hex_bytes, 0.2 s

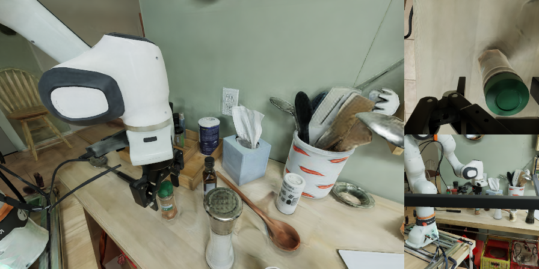R -102 337 276, 0 100 0, 50 0 87, 76. Camera 424, -1 51 86, 100 3 0

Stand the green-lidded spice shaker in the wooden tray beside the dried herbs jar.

8017FE7FC80080080022D
